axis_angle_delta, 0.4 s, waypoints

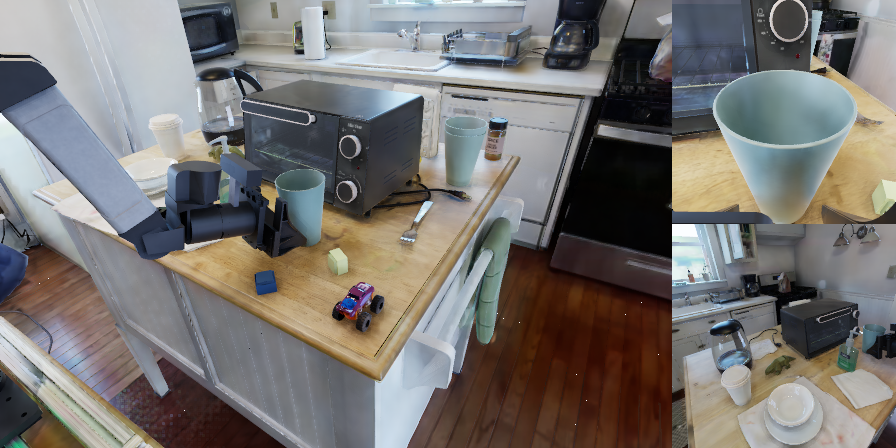R 450 -162 29, 91 -33 -27, -34 -94 0, 74. Camera 7 -555 423, 70 46 -54, 52 -85 -5

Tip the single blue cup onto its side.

position: 3.0 -1.0 0.2; rotation: -0.11 -0.77 -0.63 1.2; gripper: 7.4
